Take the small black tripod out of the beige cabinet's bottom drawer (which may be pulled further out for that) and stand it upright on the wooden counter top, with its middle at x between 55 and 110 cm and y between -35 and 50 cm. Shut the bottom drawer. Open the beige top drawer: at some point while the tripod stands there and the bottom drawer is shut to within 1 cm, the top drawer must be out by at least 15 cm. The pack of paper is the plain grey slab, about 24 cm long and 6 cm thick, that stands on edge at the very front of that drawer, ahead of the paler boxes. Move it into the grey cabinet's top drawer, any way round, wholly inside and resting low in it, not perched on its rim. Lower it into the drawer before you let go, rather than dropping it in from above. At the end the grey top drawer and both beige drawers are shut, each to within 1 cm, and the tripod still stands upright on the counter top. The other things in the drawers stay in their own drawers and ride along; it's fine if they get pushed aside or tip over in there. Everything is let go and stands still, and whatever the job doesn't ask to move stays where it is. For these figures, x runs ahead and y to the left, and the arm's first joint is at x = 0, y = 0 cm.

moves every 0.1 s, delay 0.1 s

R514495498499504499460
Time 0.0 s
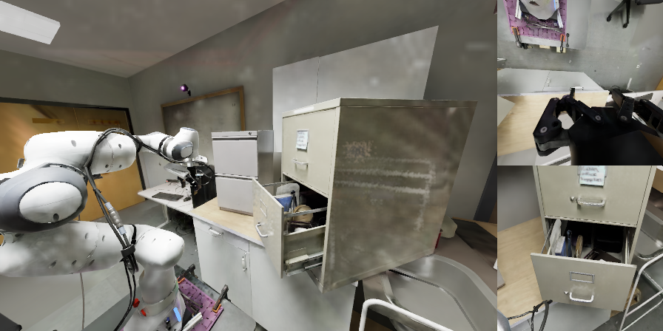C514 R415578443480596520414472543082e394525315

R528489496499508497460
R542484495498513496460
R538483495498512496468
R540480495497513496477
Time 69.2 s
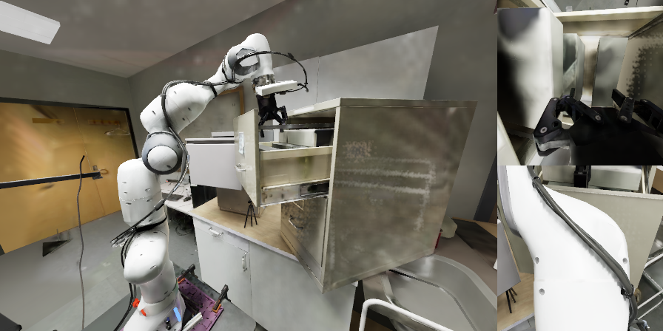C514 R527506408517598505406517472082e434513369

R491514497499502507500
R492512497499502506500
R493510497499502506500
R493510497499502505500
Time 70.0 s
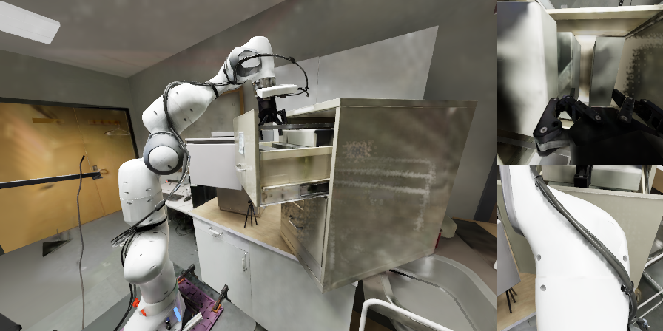C514 R525509407512599503405512472082e435513369

R497504501
R497502502
R497500502
R498499501
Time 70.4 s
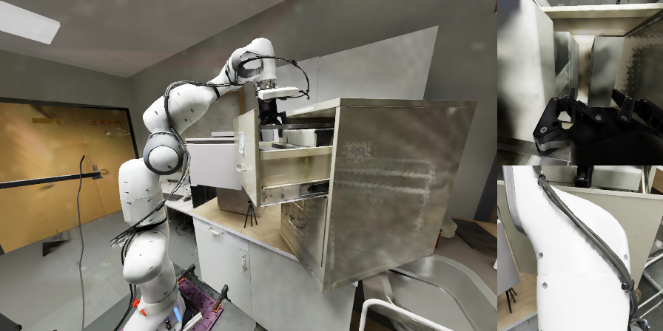C514 R525511407510599503404510472082e435513369

hold
hold
hold
hold
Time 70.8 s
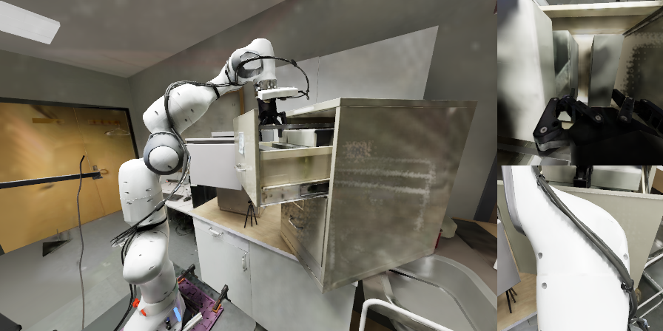C514 R525510407510599503404510473082e435513369

hold
R494507497499500503500
R488515495498501506500
R486522493498501508500
R485527493498501508500
R487529494498501506500
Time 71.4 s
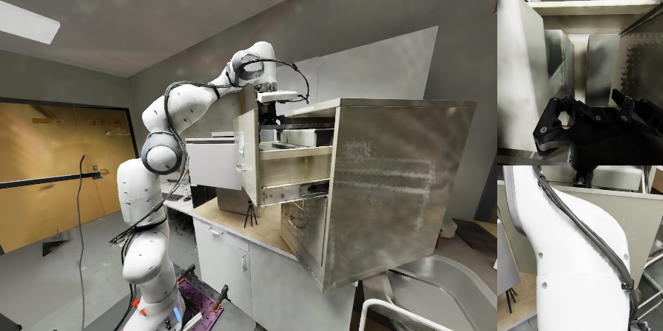C514 R522514406505600501404505474082e433512368

R489528496499501504500
R493523498
R496519499
R498516499
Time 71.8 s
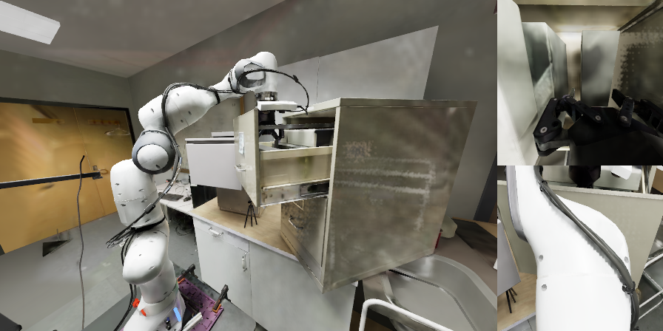C514 R519521405499600499403498475082e429511366

R499514500
R500513500
R501510500
R502510500
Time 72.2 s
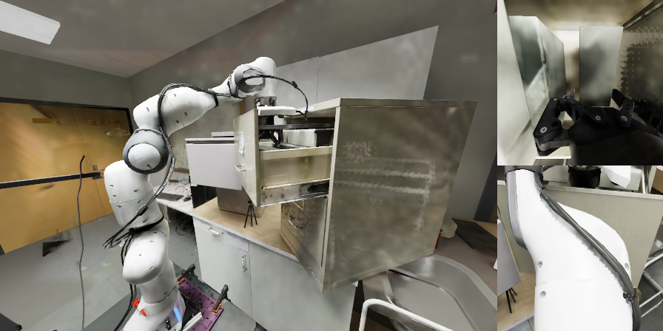C514 R518525405498600499403498475082e425510365

R503510501
R503509501
R503506501501500498460
R503503501501500498460
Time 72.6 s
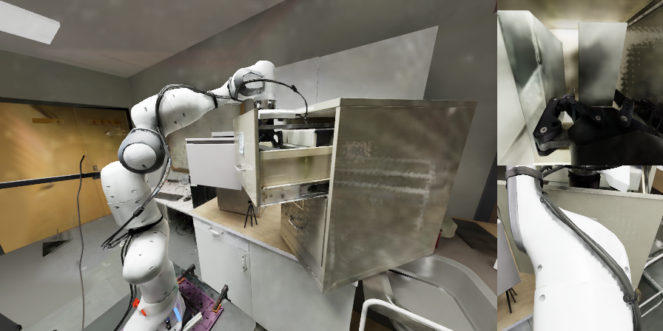C514 R518528405498600499403498475079e423510364

R504501501501499498460
R504500501502499498460
R502501500501499499460
R502502500501499499460
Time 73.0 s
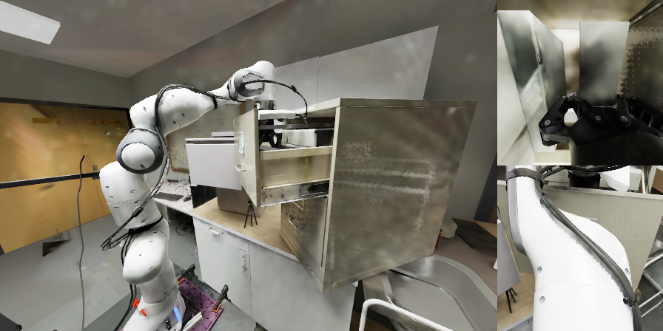C514 R518528405499600499403499475058e423510364

R502503500501499500460
R502503500501499500460
R502503500500499500460
R502503500500499500460
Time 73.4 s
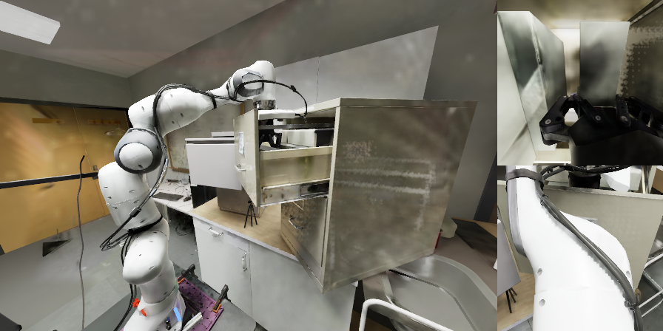C514 R518528405500600500403500475056e422510363

R502503500
R502503500
R502503500
R502503500
R503503500
R503503500
R503503500
R503503500
R503503500
R503503500
R503503500
R503503500
R507494501
R511485502
R515474503500498499490
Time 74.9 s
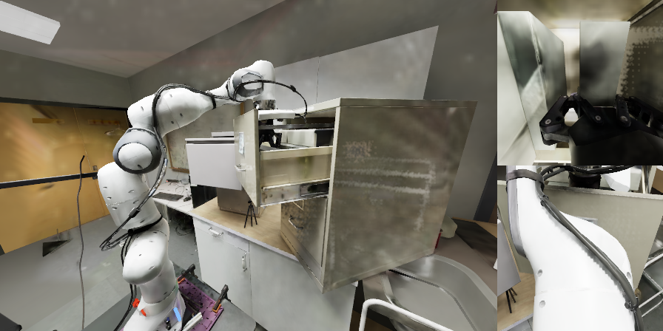C514 R518528405500600501403500475056e422510363

R519464504500498498490
R519447504501498492490
R518432505503498486490
R512417503505498479490
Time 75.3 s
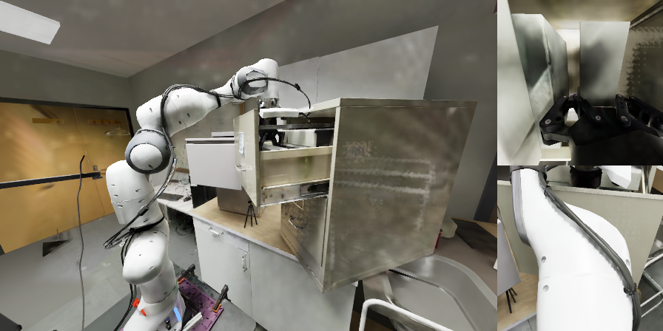C514 R522525406500600501403500475056e427511365

R505428500504498482490
R501424497504498478490
R500421496503499476490
R501414496504499473490
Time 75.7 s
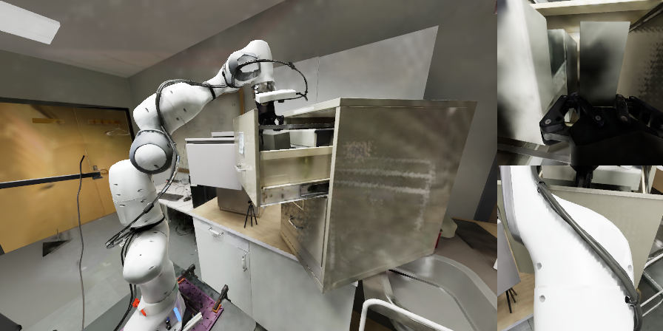C514 R523511407513599506404514475056e428511366

R502428496503499477490
R503426497504499475490
R506425497505500472490
R506417497506500468490
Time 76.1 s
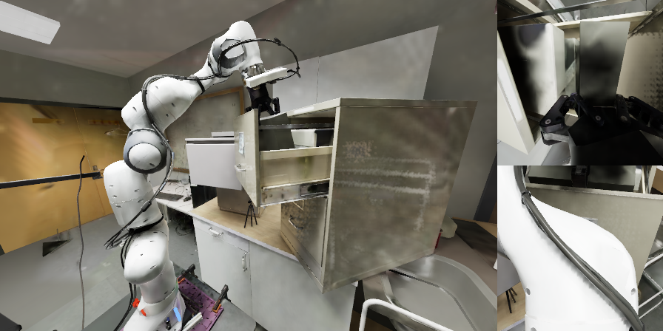C514 R523496407530595510408531475056e424510365

R501410496506500466490
R502423497505500471490
R500422497505500472490
R500422498505501472490
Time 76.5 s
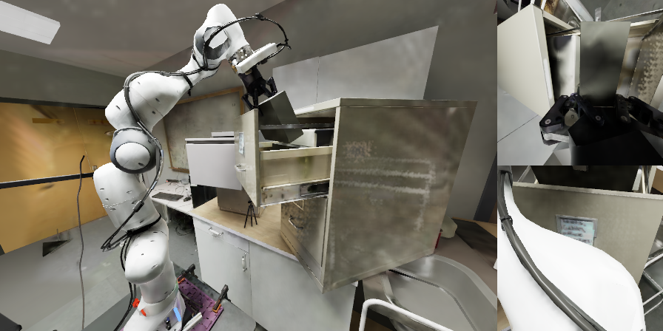C514 R523479407550585516418552478056e418509362

R494417512506501470490
R484413524506501469490
R483430523505501476490
R477445528505497482490
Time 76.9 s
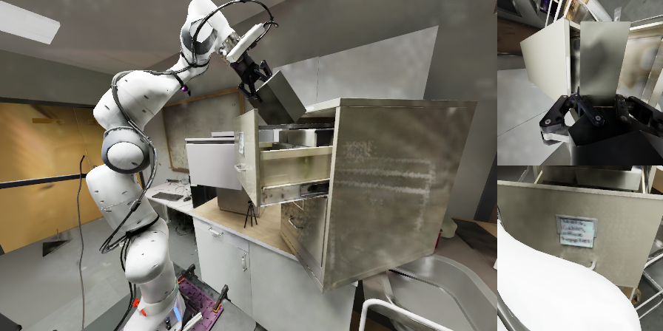C514 R521464410566573519430569480056e414509361

R476457529504493486490
R476461531504491488490
R482463524504492488490
R480465527504491489490
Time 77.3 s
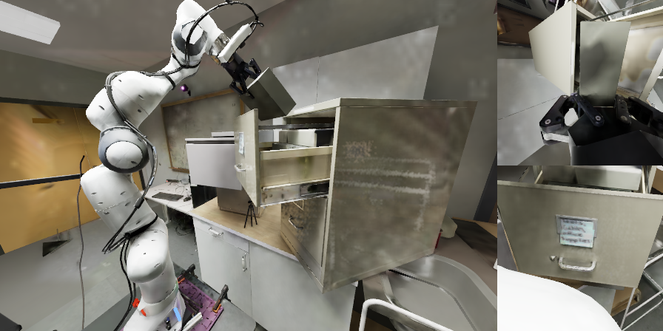C514 R513460419568569525435572476056e411509360

R477466530504489490490
R473467534504487490490
R477467529504488490490
R477466529504488490490
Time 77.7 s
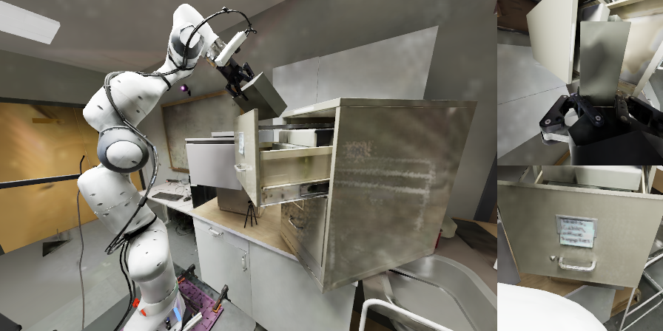C514 R506460429565569532438573470056e409509360

R476466530504487490490
R474466533505486489490
R478466528505488489490
R477466529505488490490
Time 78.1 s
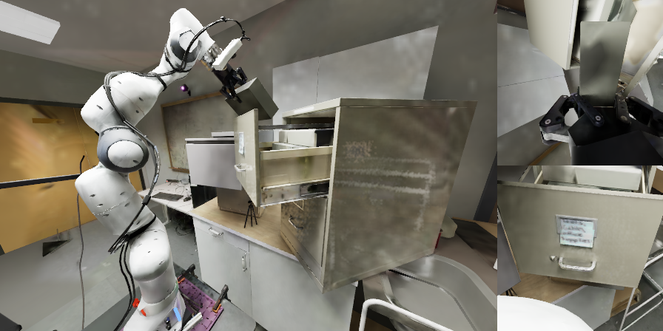C514 R499461439561568540442573464056e408509359

R475466530505487490490
R473466534505485490490
R479465528506488490490
R478465529506488491490
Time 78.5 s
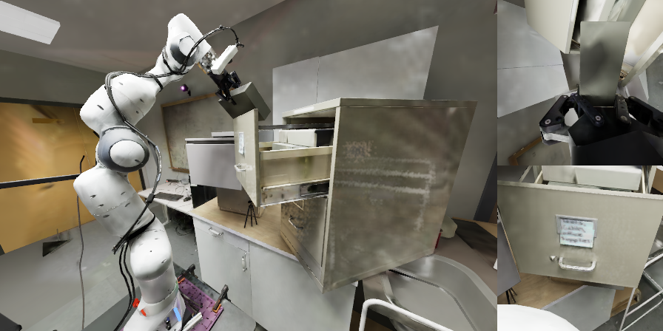C514 R490461450555568548448573456056e407509359

R478465530506487491490
R475465535506485491490
R481464531507488491490
R481464533507487491490
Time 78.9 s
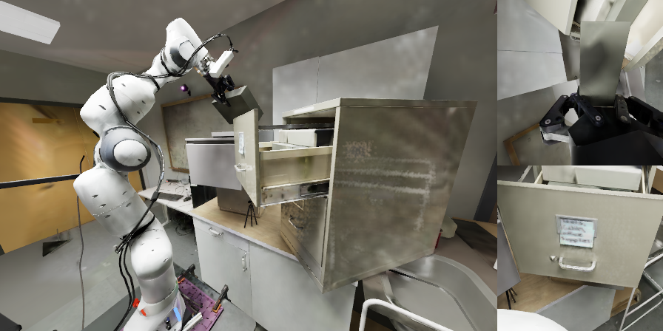C514 R481462458549568554453573450056e407509360

R480464535508487491490
R478464539508485492490
R482463533508488492490
R481464534508487493490
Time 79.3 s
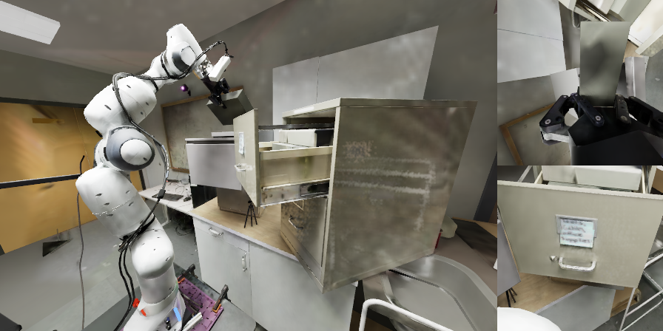C514 R475463467543568559459573446056e407509361

R480464535509486493490
R477463539509484493490
R482462533509486493490
R483468533507489494490
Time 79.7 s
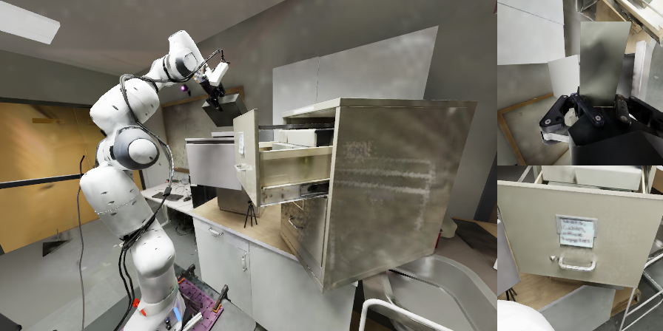C514 R466465477534568564467573440056e409509363

R484474533505491495490
R484478535504492496490
R486487533501494498490
R490494530499496499490
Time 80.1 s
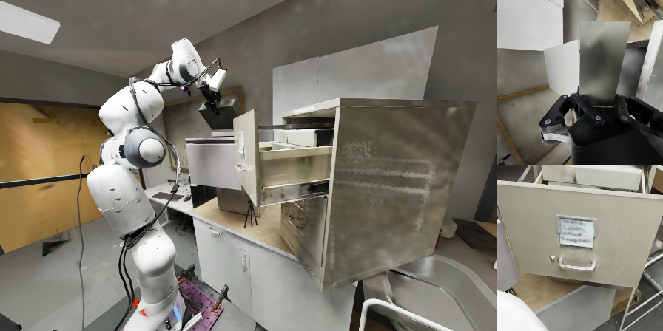C514 R460469486529571565470571436056e411510366

R494497526498499500490
R499501519498501501490
R501504514498501501490
R503504509498501501490
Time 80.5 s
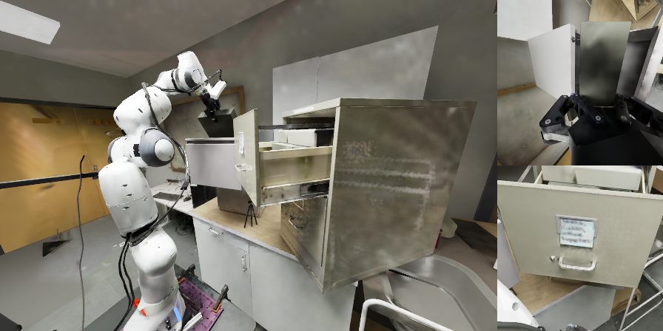C514 R455481493524579557470562427056e414510372

R506507506496502501490
R506511504494502502490
R506512504494502502490
R508513509494502502490
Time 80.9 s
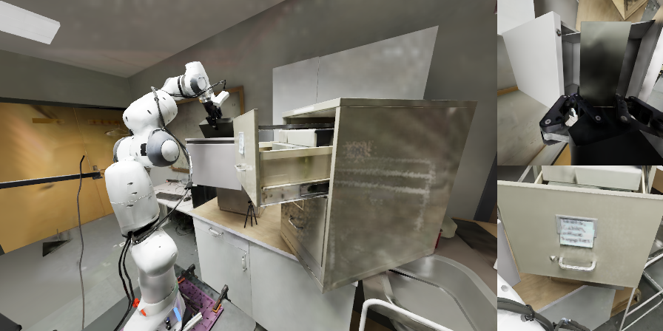C514 R455493495519586547468550420056e416511375

R511513513495502501490
R512512515496502501490
R511513514495502501490
R510514512494502502490
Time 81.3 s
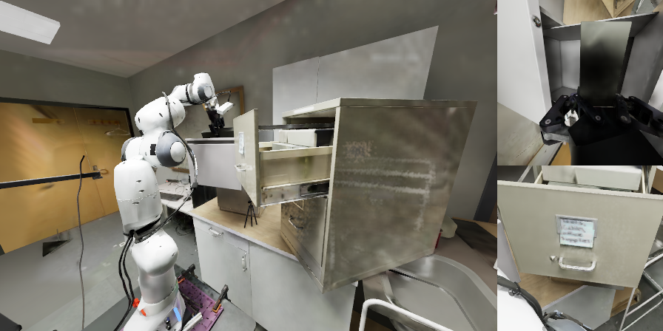C514 R456507497514593535465538414056e419512380

R509513510494502502490
R508513507494502502490
R507513505494502503490
R506512503493502502490
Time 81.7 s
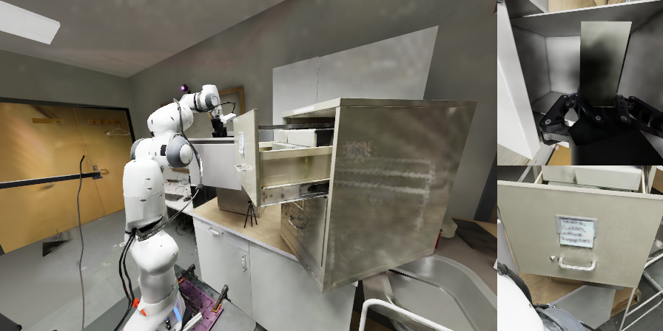C514 R457522500508597522464524410056e423514386

R505514500493502502490
R504515498493502502490
R503516497494502502490
R502514493494502501490
